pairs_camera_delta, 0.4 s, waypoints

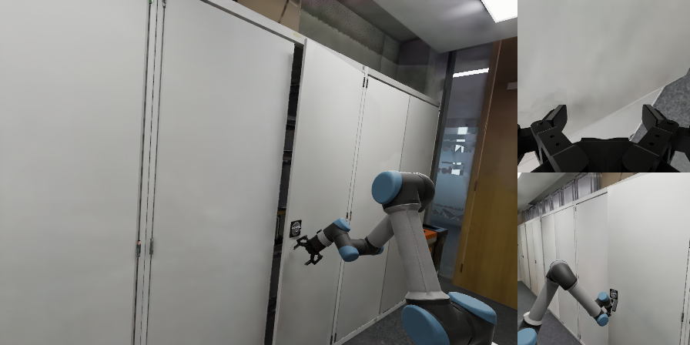R 219 438 1308, -65 65 40, 58 76 -31, 85. Camera 644, 9 -99 -9

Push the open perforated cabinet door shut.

position x=-12 y=-2 z=+13 rotation rx=-0.1 ry=+0.6 rz=+0.1
